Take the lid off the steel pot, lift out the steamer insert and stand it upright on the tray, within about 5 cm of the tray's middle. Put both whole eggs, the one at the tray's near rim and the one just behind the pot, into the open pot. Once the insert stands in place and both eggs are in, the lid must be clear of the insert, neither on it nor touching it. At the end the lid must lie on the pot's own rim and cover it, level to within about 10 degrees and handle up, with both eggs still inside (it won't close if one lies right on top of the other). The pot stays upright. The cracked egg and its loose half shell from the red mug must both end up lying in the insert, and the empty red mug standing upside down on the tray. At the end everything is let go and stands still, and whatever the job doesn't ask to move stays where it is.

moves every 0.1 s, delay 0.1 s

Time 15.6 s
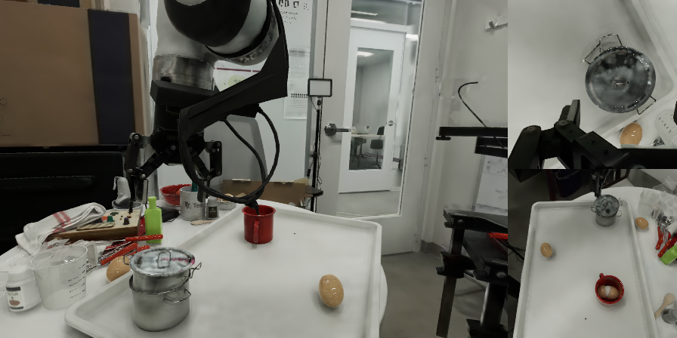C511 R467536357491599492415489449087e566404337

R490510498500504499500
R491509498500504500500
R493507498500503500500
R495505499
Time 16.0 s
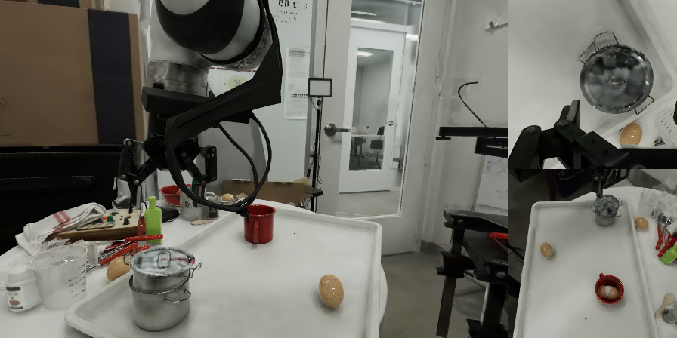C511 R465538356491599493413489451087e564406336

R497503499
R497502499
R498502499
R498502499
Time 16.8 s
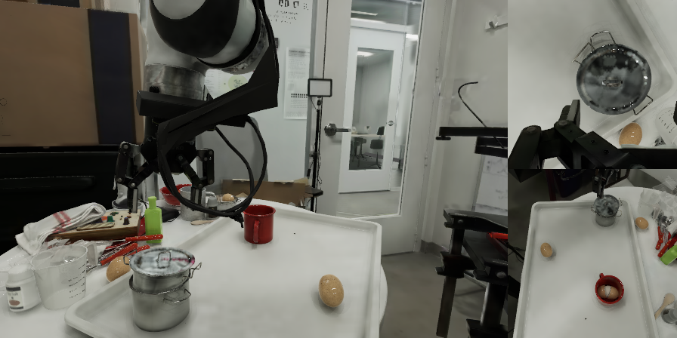C511 R464539356491599493413489453087e563407335

hold
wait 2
R498509500499500500460
R496518501499501500460
R495526501500501500460
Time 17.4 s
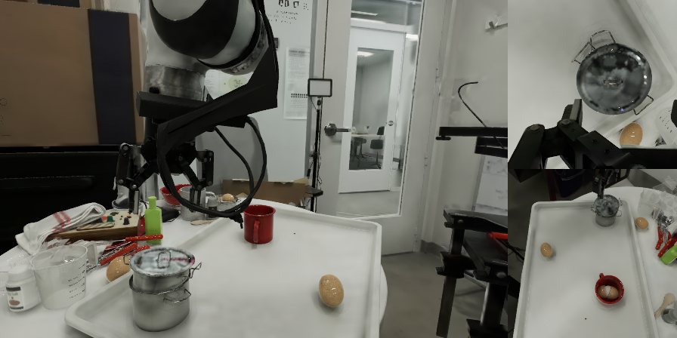C511 R464540356491599493412489453079e563408335

R495530501500500500469
R495527501500500500479
R495522500499500500489
R495517499
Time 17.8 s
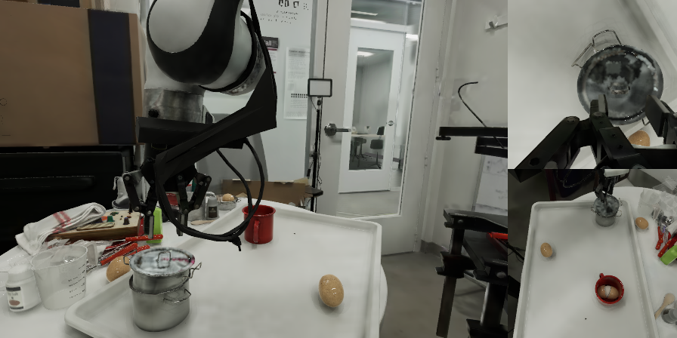C511 R464548356492599493412490454042e560412336

R495513499
R495511498
R496509498
R498508497
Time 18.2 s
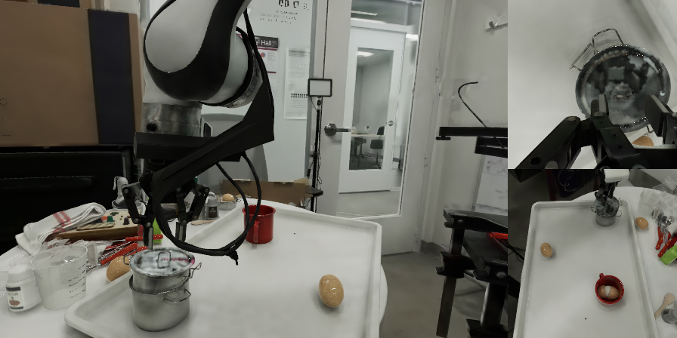C511 R463552357492599493412490454041e558415336

R499508497
R500509496
R500507496
R500504497
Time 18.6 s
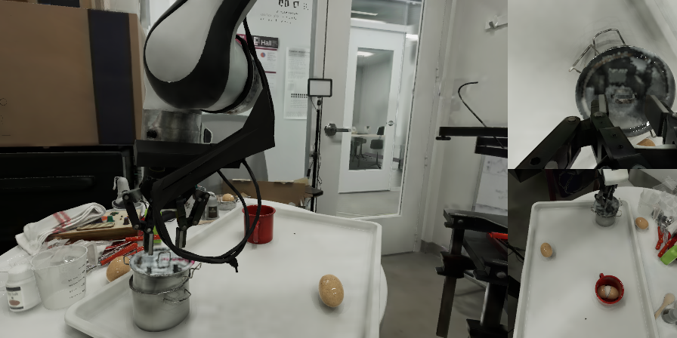C511 R463554356492600494412490454041e557417336

R499502497
R499500497
R499500497
R499500497
R499500498
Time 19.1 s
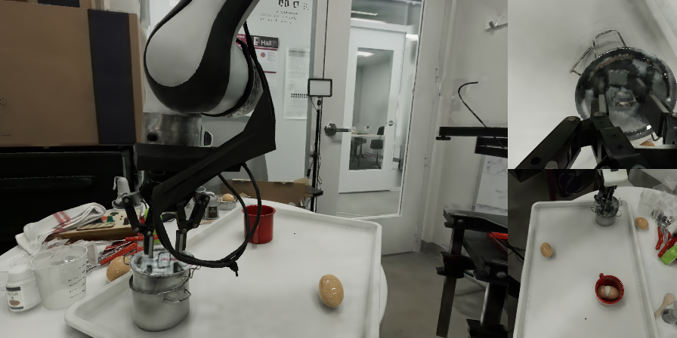C511 R463555356492599493412490454041e557417336

hold
hold
hold
hold
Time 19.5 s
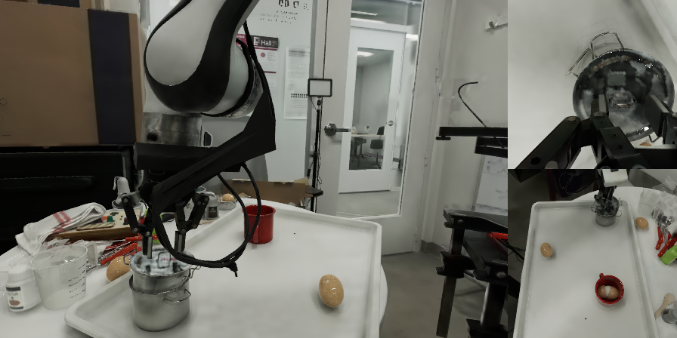C511 R463555356492599492412489454041e557417337

hold
hold
hold
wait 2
R501500500501500500460
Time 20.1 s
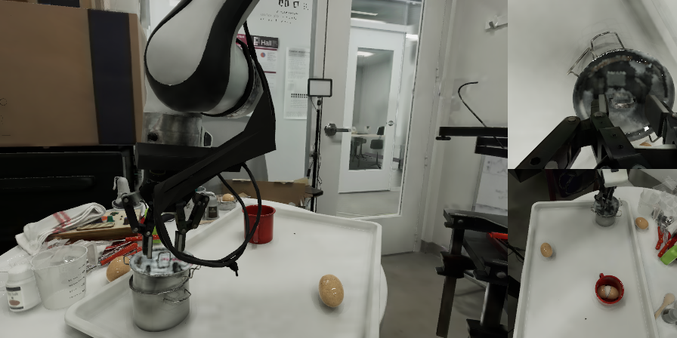C511 R463555356492599492412489454041e557417337

R501500500501500500460
R501500500501500500462
R501500500501500500473
R501500500501500500481
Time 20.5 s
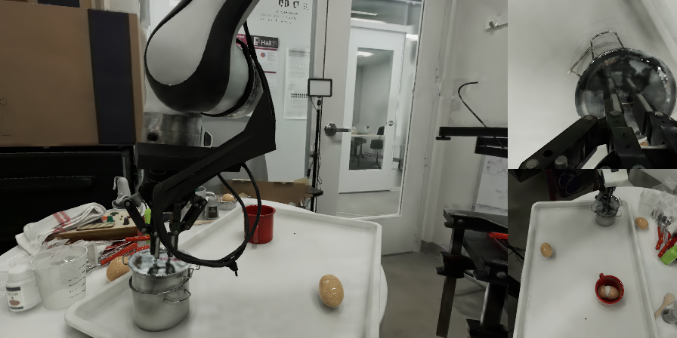C511 R463555356491599492412489454018e557417337

R501500500501500500482
R503490500501500500482
R505481501
R521469494501500498490
R538459487502500497490
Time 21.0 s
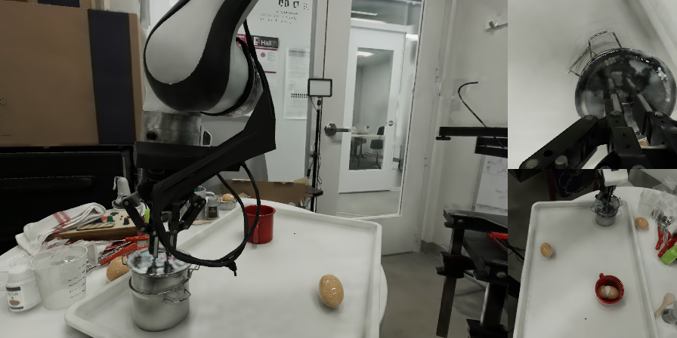C511 R462554355491599493412488453018e557416336

R550460481502501496490
R556465478503501496490
R558471478503501496490
R546479485503501497490
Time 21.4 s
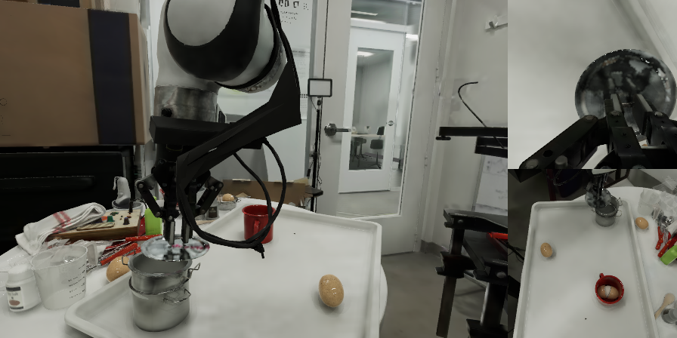C511 R474545349494600494412491453018e564406332

R545487487503501497490
R546493487503501498490
R549497485503501498490
R539496488503501498490
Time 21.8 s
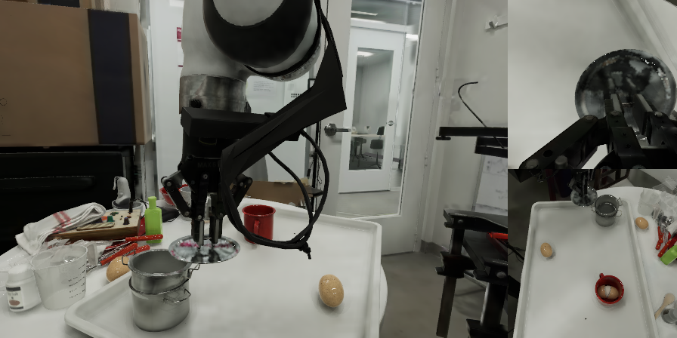C511 R484544344496600495412494453018e569400329

R535504489503501498490
R532512489503501498490
R533520489504501498490
R525516492503501498490
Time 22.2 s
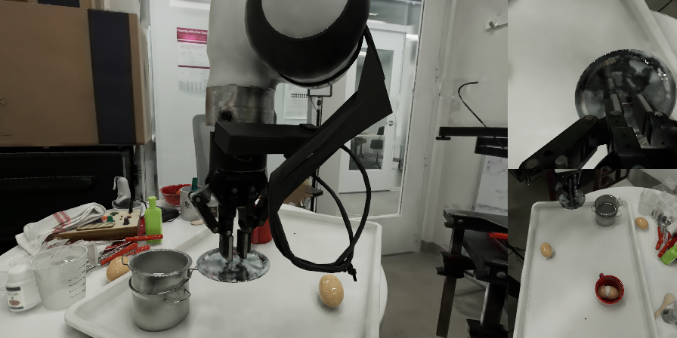C511 R495549339498600497412497453018e571398326

R516523495503500498490
R508531499503500499490
R505541501503501499490
R502535500
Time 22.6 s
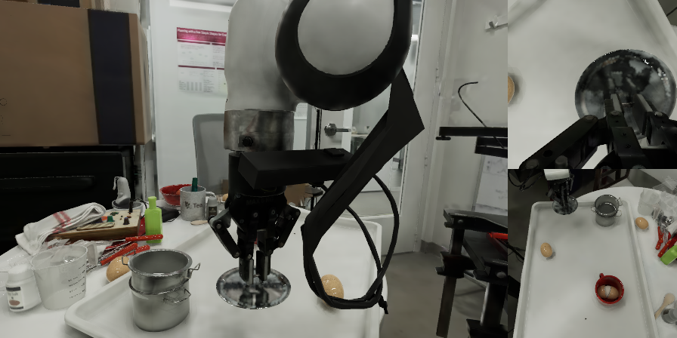C511 R500555338499600498412499453018e569400325

R499536499
R494533497
R491532497
R491525497
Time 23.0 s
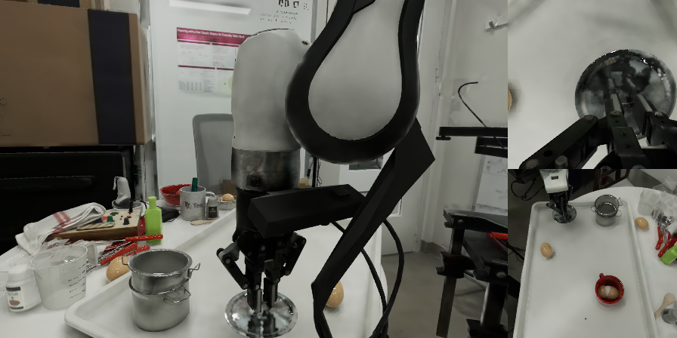C511 R503566338500600501412501452018e563406324

R491523497
R491519498
R491517498
R492515498
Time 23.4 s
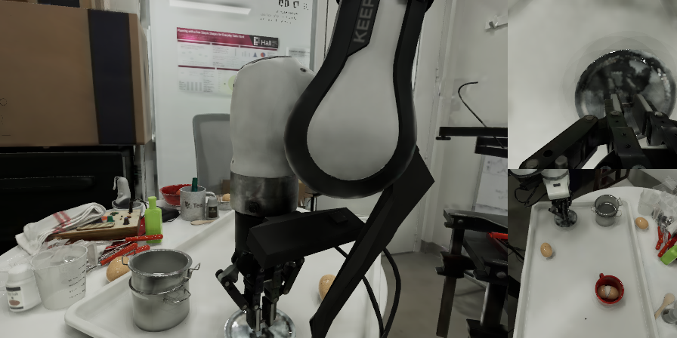C511 R502572338500600502412501452018e559411324

R492513497
R493512497
R493512497
R493512497
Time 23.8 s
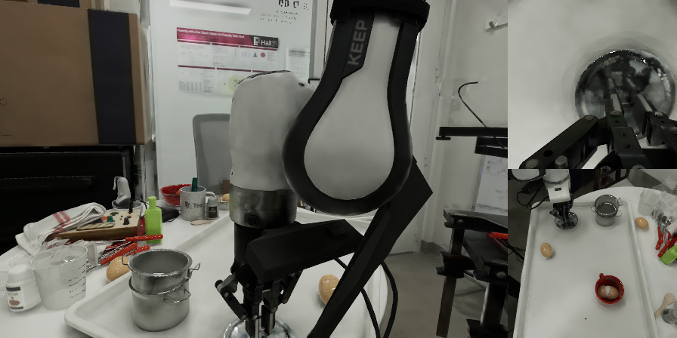C511 R502576338500600502412501452018e557414325

R493509497
R493506497
R493504496
R493503496
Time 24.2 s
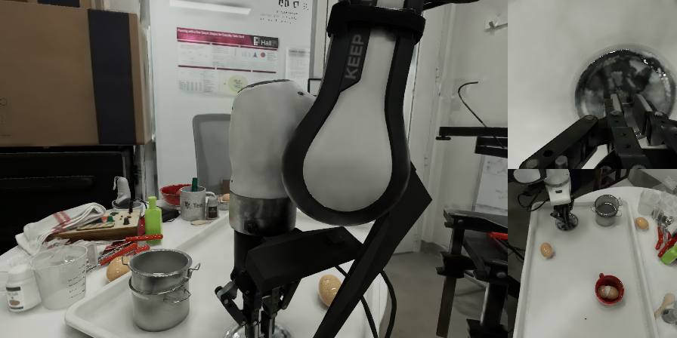C511 R502578338500600502412501452018e556416325

R495503497
R497502498
R499502499
R501502499
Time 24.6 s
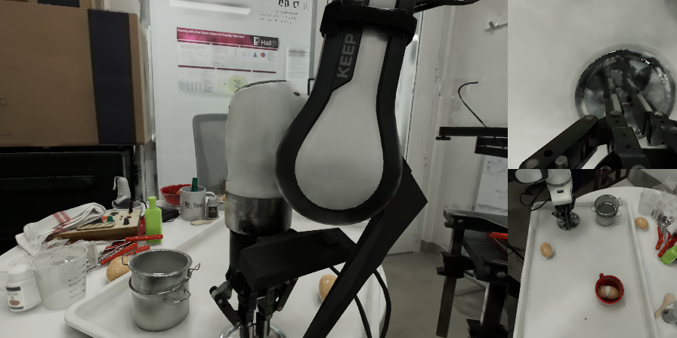C511 R500578338499600500411499454018e556417326

R501502499
R502502499
R502502499500499499540
R502502499500499499540
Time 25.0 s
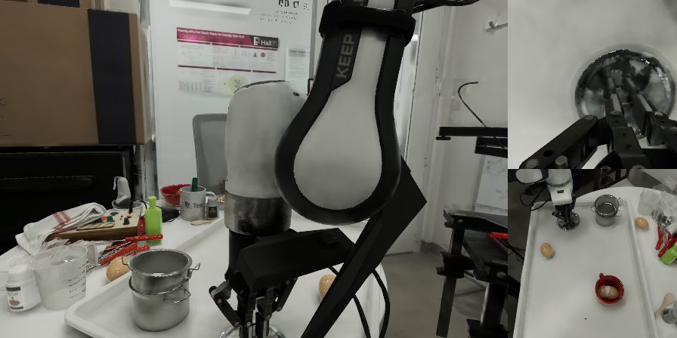C511 R500578338499600500411499454018e556417326

R502502499500499499540
R501499500500500499540
R499487501500500499532
R499476501500500500522
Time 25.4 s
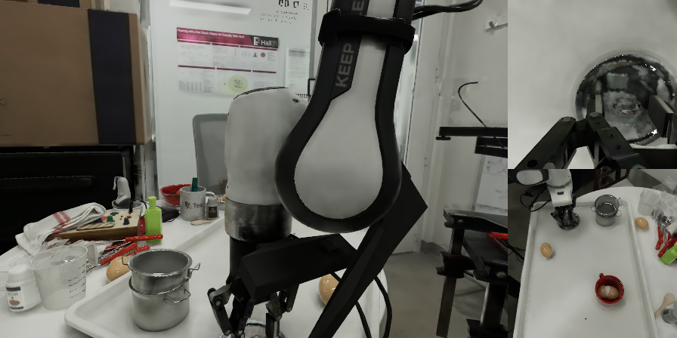C511 R500580337500600500411500454052e556418326

R496458503500494500512
R494442505500488501500
R484432512499480501500
R477429517499475502500
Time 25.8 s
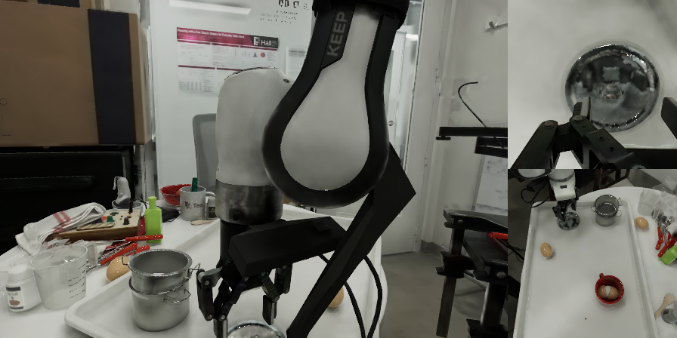C511 R496572337499600499414499449069e558413327

R473440522499475502500
R470452523500477502500
R469464520500479502500
R467474518500479502500
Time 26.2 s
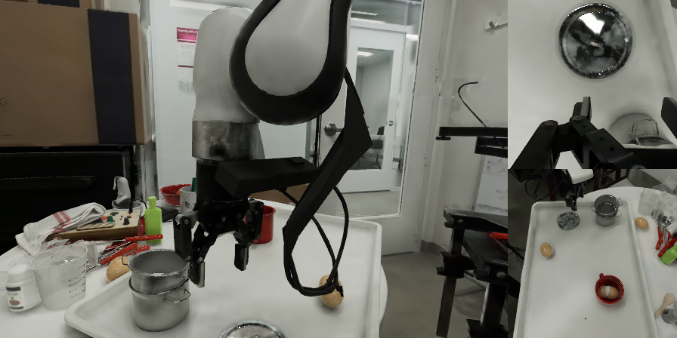C511 R485555344496600497429495430069e564405331

R464478517500479502500
R462481518500479502500
R459485520501479502500
R457489522501479502500
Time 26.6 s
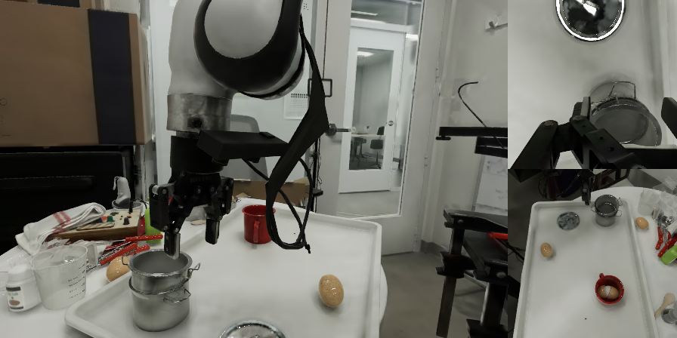C511 R474548348494600495443492418069e564406336

R457492522501480502500
R457496521501481502500
R460499519501482502500
R464501517502484502500
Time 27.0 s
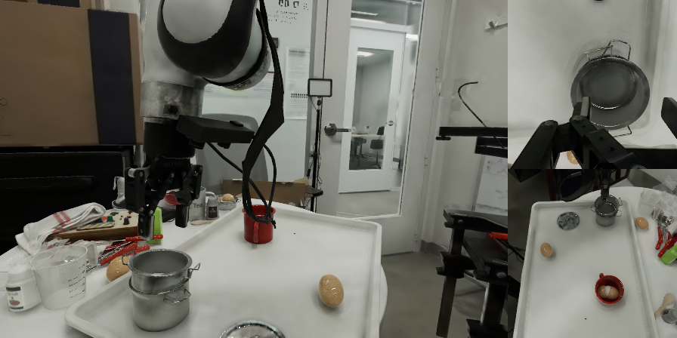C511 R462545353493599493458490410069e561411340

R470501515502486501500
R475501513502488501500
R482501510502491501500
R485502509502492501500
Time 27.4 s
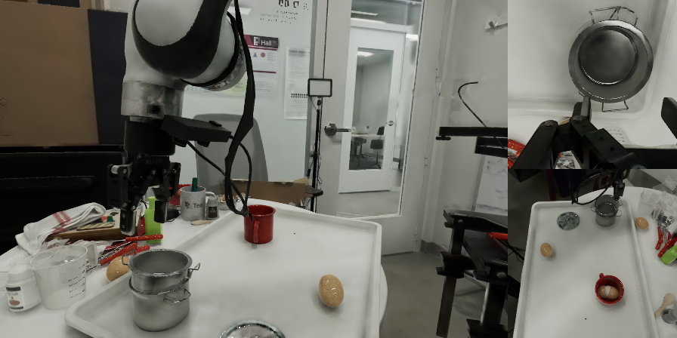C511 R455545356492599492466490406069e559416342

R488503508502492500500
R489503507502492500500
R490503508502493500500
R490503508502493500500
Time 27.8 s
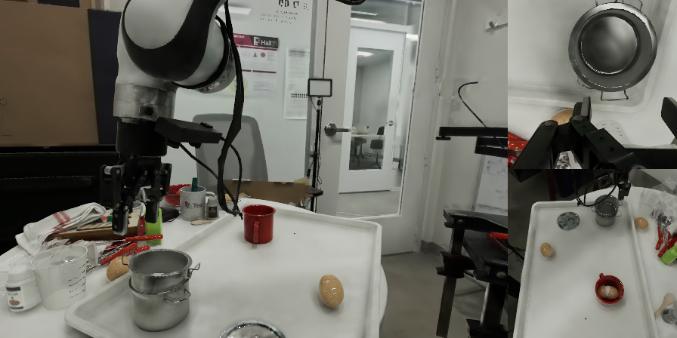C511 R452545357491599491471489405069e557419343

R490503508502493500500
R492503508502494500500
R495502507502495500500
R497501506503496500500
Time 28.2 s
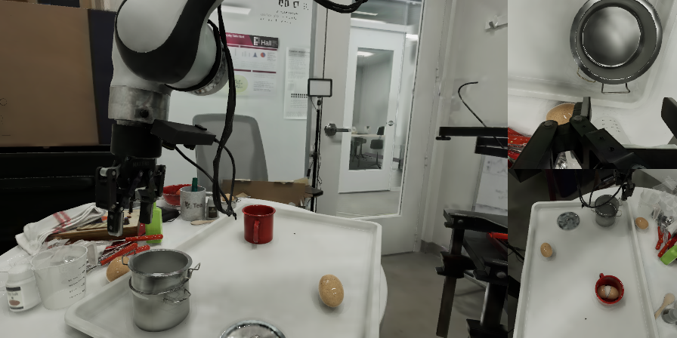C511 R449546358491599491475489404069e556422344

R499500505503497500500
R500499504503497500500
R500499504502497500500
R500499503502498500500
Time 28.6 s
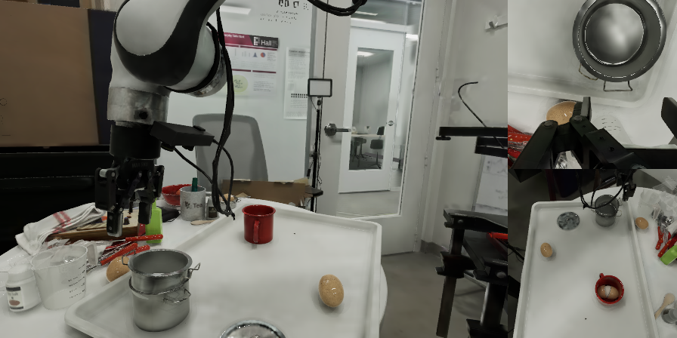C511 R449547359491599492476490404069e556423344

R500500502
hold
hold
hold
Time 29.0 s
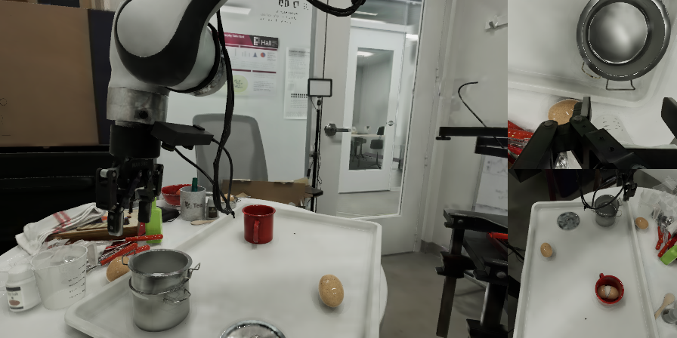C511 R449546359491599493477491403069e555423344

hold
R497507499
R493515498
R491522497
R491525497
R492522497
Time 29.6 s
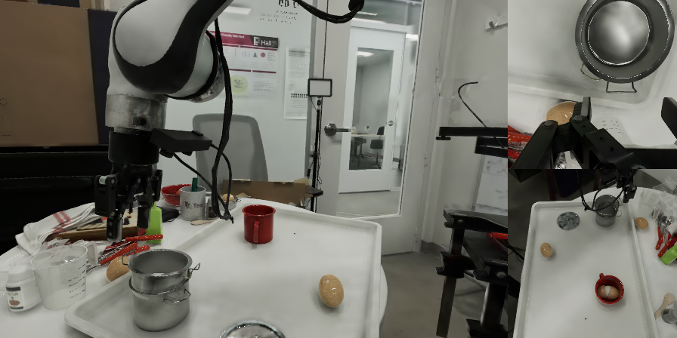C511 R448550359492599493477491403069e554425345

R492519498
R492515498
R492512498
R493511498
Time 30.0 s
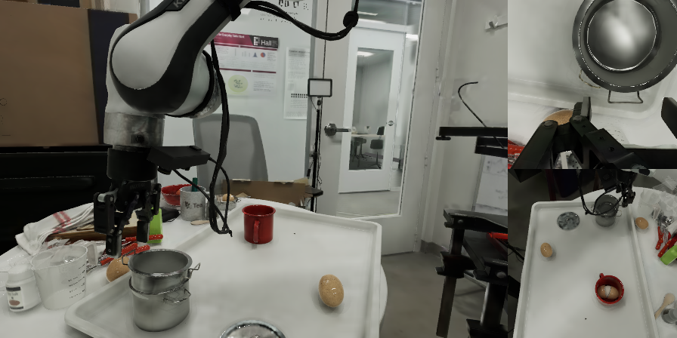C511 R448556359493599492477490403069e553430345

R493508498
R495508498
R496508498
R497508497
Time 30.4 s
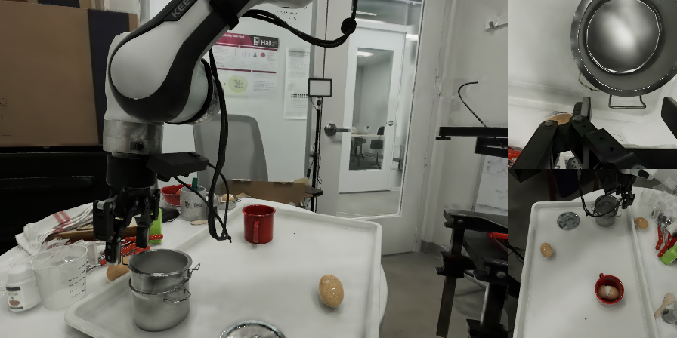C511 R447558359493599492477490403069e552432345

R497506498
R496504498
R496502498
R496501498
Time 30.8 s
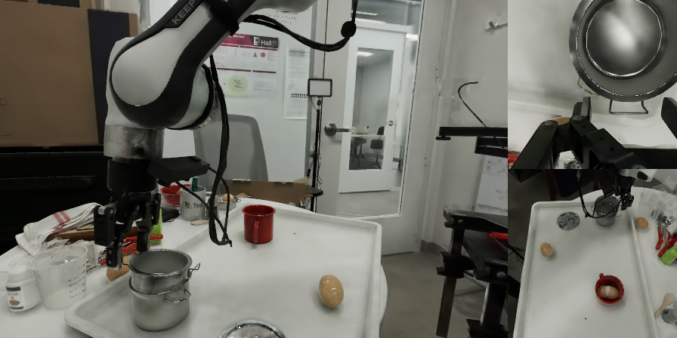C511 R448560358493599492477490403069e552433345

R496501498
R496501499
R497501499
hold
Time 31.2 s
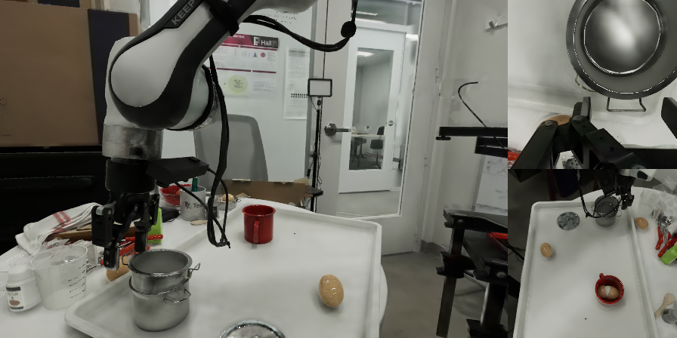C511 R447560358492599492478490403069e552433345

hold
R501500502
R501500502
hold
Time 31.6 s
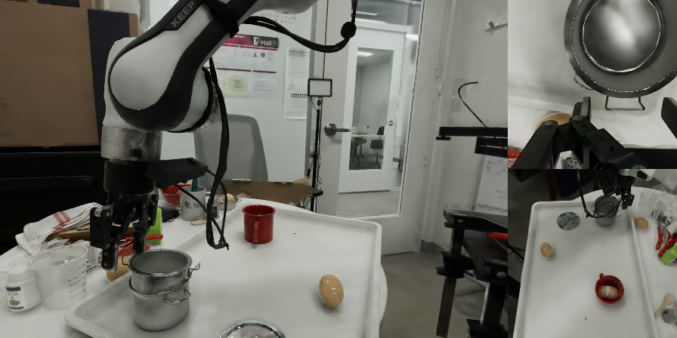C511 R446560358491599493478491403069e551433344

hold
hold
hold
R501499499500500500460
